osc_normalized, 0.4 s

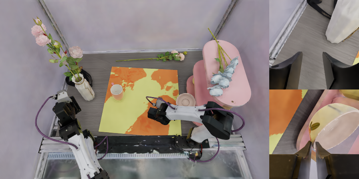R 175 -248 95, 62 -52 -58, 46 -36 81, 8. L 191 402 171, 82 38 -43, 42 -91 0, 40. Camera -156 13 955, 49 2 -87, -1 -100 -3

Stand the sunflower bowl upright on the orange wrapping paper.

[0.102, 0.283, 0.019, 0.067, 0.130, 0.194, 0.99, 0.000, 0.000, 0.000, 0.000, 0.000, 0.000, 0.06]
